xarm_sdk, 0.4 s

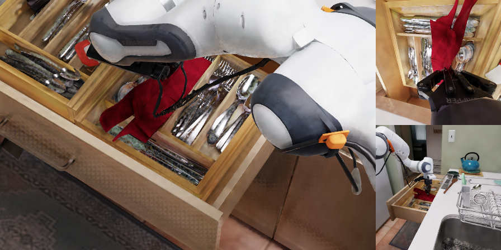R 663 103 -121, -16 -12 -98, 84 50 -21, 10. Camera -60 448 1027, 45 -25 -86, -49 -87 0
arm.set_servo_cartesian([662.6, 103.2, -120.6, -168.2, 1.3, 121.0])
arm.set_gripper_position(91)

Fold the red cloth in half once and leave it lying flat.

arm.set_servo_cartesian([664.9, 96.8, -113.5, -168.5, 2.8, 120.4])
arm.set_gripper_position(1)
